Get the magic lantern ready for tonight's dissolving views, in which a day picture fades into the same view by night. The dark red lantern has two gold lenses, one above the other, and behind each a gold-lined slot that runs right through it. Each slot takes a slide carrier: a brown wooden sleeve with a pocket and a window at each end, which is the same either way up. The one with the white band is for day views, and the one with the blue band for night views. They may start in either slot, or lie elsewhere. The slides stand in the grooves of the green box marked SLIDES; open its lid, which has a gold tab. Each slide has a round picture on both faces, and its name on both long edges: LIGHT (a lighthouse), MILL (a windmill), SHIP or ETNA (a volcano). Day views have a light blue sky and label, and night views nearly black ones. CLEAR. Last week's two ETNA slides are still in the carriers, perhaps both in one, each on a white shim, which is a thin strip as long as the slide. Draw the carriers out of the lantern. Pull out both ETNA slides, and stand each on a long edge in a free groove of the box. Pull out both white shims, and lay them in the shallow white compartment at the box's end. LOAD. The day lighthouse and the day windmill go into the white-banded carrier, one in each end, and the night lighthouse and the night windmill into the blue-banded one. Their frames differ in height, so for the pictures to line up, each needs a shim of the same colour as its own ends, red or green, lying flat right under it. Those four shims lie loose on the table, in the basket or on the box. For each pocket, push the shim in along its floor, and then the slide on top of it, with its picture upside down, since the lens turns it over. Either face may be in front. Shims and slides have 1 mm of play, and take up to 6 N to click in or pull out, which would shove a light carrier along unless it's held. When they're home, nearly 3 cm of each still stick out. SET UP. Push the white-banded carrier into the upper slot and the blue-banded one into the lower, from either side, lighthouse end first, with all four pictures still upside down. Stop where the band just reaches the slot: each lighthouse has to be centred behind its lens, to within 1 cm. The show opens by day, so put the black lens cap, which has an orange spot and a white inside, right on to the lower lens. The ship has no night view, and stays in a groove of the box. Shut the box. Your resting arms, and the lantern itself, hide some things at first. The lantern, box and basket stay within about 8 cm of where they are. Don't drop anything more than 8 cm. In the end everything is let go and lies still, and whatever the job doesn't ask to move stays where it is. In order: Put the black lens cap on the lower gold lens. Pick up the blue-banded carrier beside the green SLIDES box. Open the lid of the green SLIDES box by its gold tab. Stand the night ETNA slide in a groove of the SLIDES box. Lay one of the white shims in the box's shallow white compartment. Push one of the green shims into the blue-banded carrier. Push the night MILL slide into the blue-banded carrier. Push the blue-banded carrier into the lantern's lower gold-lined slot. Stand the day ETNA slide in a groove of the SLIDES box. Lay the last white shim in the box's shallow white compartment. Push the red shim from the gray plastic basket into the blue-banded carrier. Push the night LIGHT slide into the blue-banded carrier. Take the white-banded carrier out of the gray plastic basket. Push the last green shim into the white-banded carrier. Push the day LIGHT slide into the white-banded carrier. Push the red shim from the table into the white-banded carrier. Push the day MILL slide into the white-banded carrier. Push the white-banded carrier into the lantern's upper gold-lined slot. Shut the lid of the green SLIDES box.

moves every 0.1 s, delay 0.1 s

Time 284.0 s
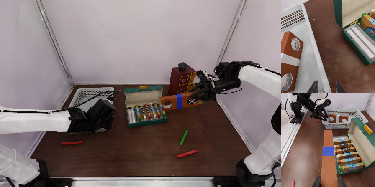C539 R557596367409541500499498600021 L459630366510564576592523469026

L483505481490522507500
L480502479489524507500
L481501477488527507500
L484506479489522506500
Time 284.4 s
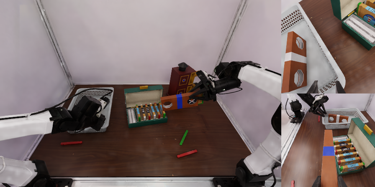C539 R557596367409541500499498600021 L449629362517570570583528452026

L481503476489524506500
L482503473488528506500
L486505477489524505500
L482501476489525505500
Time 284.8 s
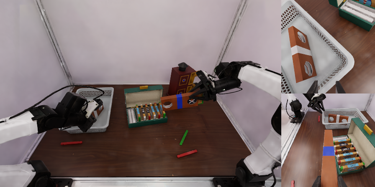C539 R557596367409541500499498600021 L438627358521575563574530439026

L483499473489528505500
L490498477490524502500
L486490479492525501500
L487486479493529501500
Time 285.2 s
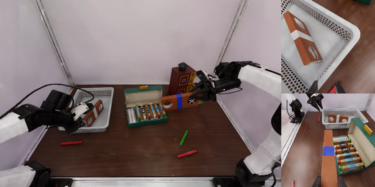C539 R557596367409541500499498600021 L430629352523582552560529426026

L479487479492531502500
L473489478493532503500
L476497479494534504500
L476504482494535504500
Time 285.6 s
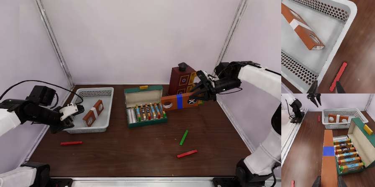C539 R557596367409541500499498600021 L416627348524588542544529415026

L488504487496530502500
L492510490498528500500
L493516492500527499500
L490523493499526499500
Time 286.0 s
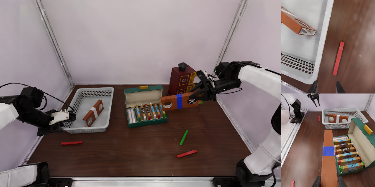C539 R557596367409541500499498600021 L407631345523592532521527406026

L488531492497521498500
L493529495498518497500
L495523499501514496500
L497517503502511495500
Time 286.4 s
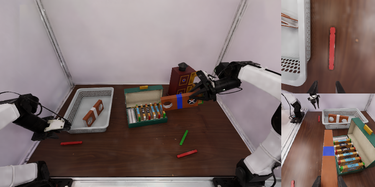C539 R557596367409541500499498600021 L401640341523595523506522403026

L500511504502508494500
L502509503501504493500
L504508501500502492500
L504508500499500491500
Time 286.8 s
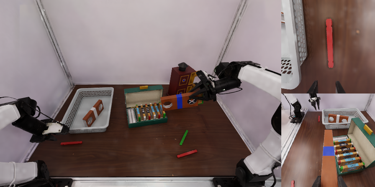C539 R557596367409541500499498600021 L397644342523595522501523403026

L505508499499499491500
L505508499499499491500
L506507499499498491500
L506507500499498491500
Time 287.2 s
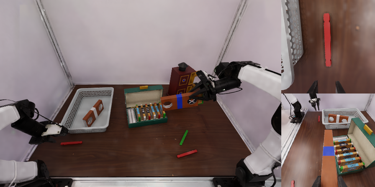C539 R557596367409541500499498600021 L396646341523595521503521402026

L507505501499499491500
L509503501499500491500
L510501501500500491500
L510500501500500491500
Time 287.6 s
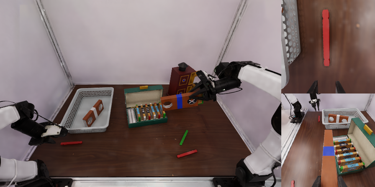C539 R557596367409541500499498600021 L395648340523595520504520402026

L510500501500500491500
L510499501500500491500
L510499501501500492500
L509498502501500493500
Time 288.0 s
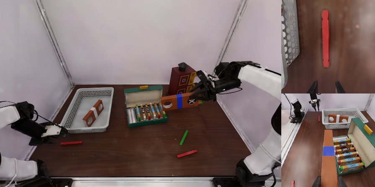C539 R557596367409541500499498600021 L396648340526594520505519402026

L507497502502500495500
L505498501501500497500
L502499500
hold
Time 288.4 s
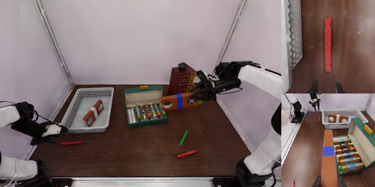C539 R557596367409541500499498600021 L397647341530593522506521402026

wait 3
L498511505501500501500
L497519511503499502500
L497520512503499502500
L499520509502499501500
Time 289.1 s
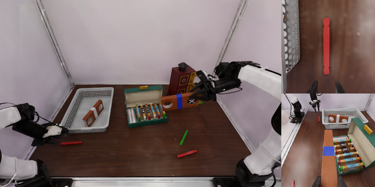C539 R557596367409541500499498600021 L398652341531593520506520402026

L501516506501499501500
L502515503
L502510502
L501505504
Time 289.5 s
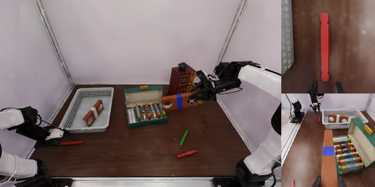C539 R557596367409541500499498600021 L398656341531593520506519402026

L499505508
L498507509
L498508509501499501500
L499509507
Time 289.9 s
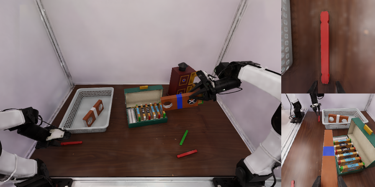C539 R557596367409541500499498600021 L398657342531593521506520402026

L500509505
L502511502500499500500
L502511501
L502508503
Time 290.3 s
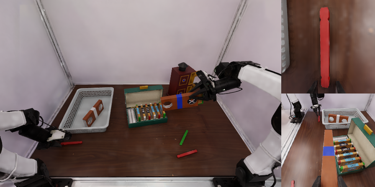C539 R557596367409541500499498600021 L398660342531593521506520402026

L501504504
L501503504
L501503504
L501503504
L501503503
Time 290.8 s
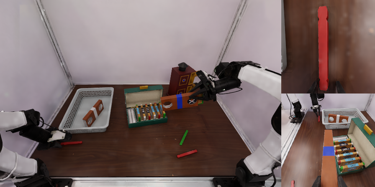C539 R557596367409541500499498600021 L398660342531593521506520402026

L501503503
L501503503
L500503503
L500503502500499501474
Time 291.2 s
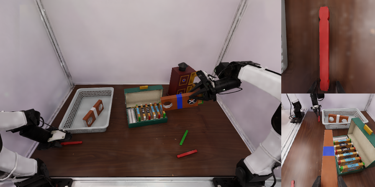C539 R557596367409541500499498600021 L398660342531593521507520402026

L500503502500499501474
L501502502499499501488
L500502501499500501489
L499502500499500501489
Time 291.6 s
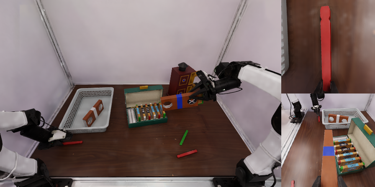C539 R557596367409541500499498600021 L398660343531592522507521402012

L498502499499500501489
L502482495
L505463491
L504463492
L501470496
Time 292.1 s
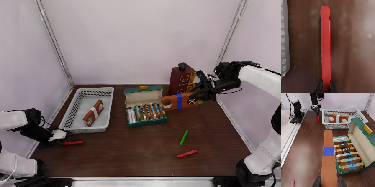C539 R557596367409541500499498600021 L399655343531592523506522403012

L500485496
L500494494496499500490
L499494497
L498494499
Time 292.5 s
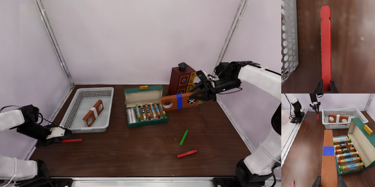C539 R557596367409541500499498600021 L400653341531593522507521402012

L497494501
L497495502
L498496502
hold
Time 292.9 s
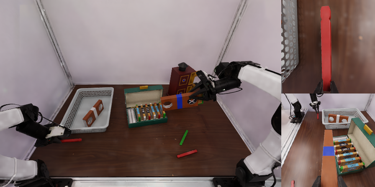C539 R557596367409541500499498600021 L399651341530593521507520402012

hold
hold
hold
R486501502500501502490 L511490497499498499490
R473503505500502504490 L522481492497496499490
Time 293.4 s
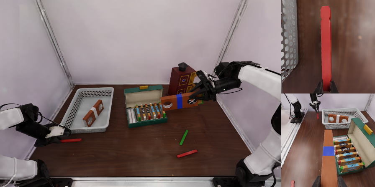C539 R557596367409541500499499600021 L400651341530593520507519402012

R461505507500503507490 L531473488495495498490
R470501508501503506490 L523480489494494498490
R471499511503504507490 L522482496495494499490
R470498513504505507490 L523482503496496500490
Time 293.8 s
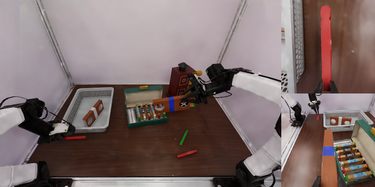C539 R547598367407538499500501600021 L408643340530593520508518402012

R463503508504504507490 L528476511499498501490
R458502506504503507490 L529473519501498500490
R458500511505505507490 L527476523501497500490
R460499514506506508490 L527479526499498500490
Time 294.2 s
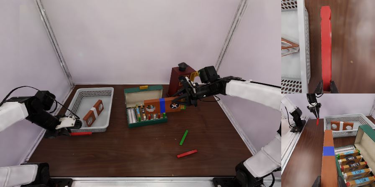C539 R535602365405532497498504600021 L418634344530593520504520402012

R459500515506507508490 L527483528
R458501516506507508490 L527484531498499501490
R458504517506507508490 L525486531499499501490
R459510514505505507490 L525486533
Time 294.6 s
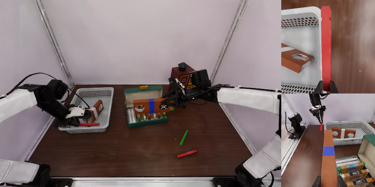C539 R522602364404526497498503600021 L428628353530594518502519402012

R460513511505504506490 L525486533500499500490
R462514508505503506490 L524487533
R473509508505504505490 L517492524
R485504510505506504490 L517496517
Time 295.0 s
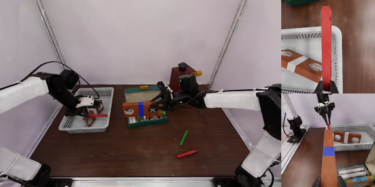C539 R510608363403523493494504600021 L436623362531593519501519402012

R495498513506507503490 L517499511
R498497514506507503490 L520499510
R499498512505506502490 L518500511500500500490
R499499511505506502490 L512501510
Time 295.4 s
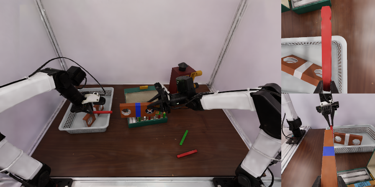C539 R509608364403522494495503600021 L441621364531594518501518402012

R499500511505506502490 L510502508
R499500510504505502490 L509502506
R499500508503504501490 L511502504501501500490
R499499505502502501490 L511502505
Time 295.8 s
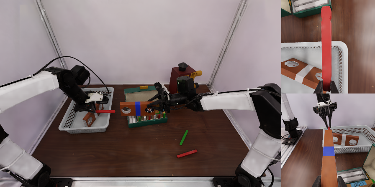C539 R509608366402521499499500600021 L444621364530594517501518402012

R500499502 L511503506
L511503507502501500490
L508503507
L505502508
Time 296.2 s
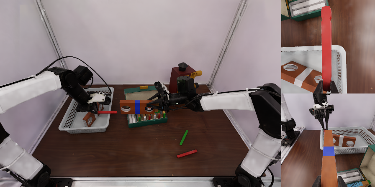C539 R509607367402520501500499600021 L446622364530594516499517402012

L503501509
L503501509
L503501509
L503501509
L503501509
L503500507
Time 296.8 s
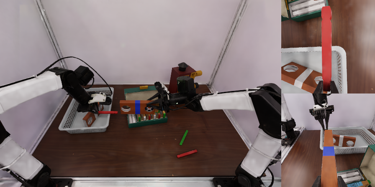C539 R509607367402520501500499600021 L447622365530594517499518402012

L502499505
L501499503
hold
hold
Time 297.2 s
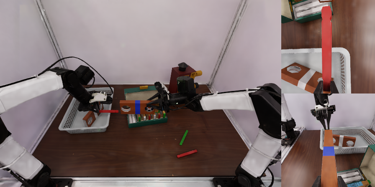C539 R509607367402520501500499600021 L447622366531593519499520402012

hold
hold
hold
hold
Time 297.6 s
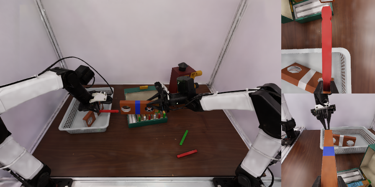C539 R509608366402520500500499600021 L447622366531593519499520402012

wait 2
R500501500 L503500499
R500503500500500501490 L506500499
R500504500500499502490 L508500499
R499504500 L508500499
L505499500
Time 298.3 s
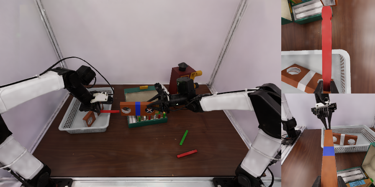C539 R509610366402521499499501600021 L449622366531594518499519402012

R499495501502500503490 L502499501
R499493501503500503490 L501498501
R499493501503500502490
R499494501
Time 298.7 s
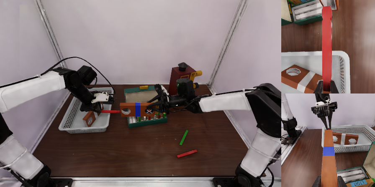C539 R509610366402520499499501600021 L449622366530594518499519402012

R499495501
R500496501
R500496501
R500496501
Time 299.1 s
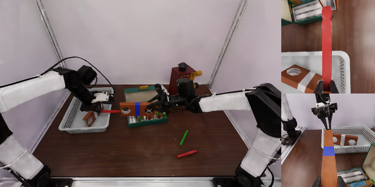C539 R509610366402519499499500600021 L449622366531593518499519402012

R499497501
R499497501
R500497501
R500497501
R500497501
R499497501
R500497501
R500497501
R500497501
R499497500
R499498500
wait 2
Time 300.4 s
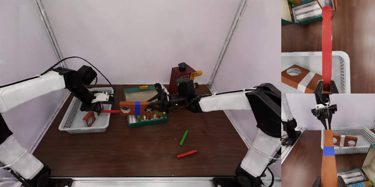C539 R508609366402519499499499600021 L450622366531593518499519402012

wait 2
L502500500
L504500500499500500490
L506500501
L507501501
L506504500
